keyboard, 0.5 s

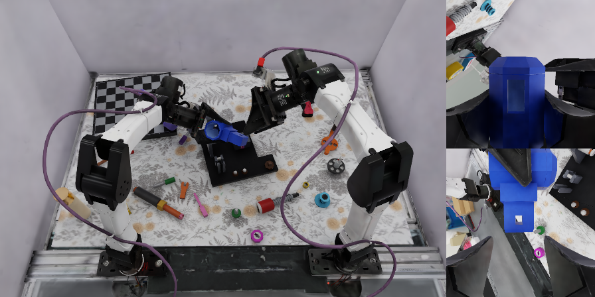R 64 698 482, -82 57 -3, 47 70 53, 62. L -15 746 505, 90 43 -5, 36 -67 65, 52. Camera 963, -2 86 51, 100 2 0

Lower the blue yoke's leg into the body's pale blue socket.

L> x14
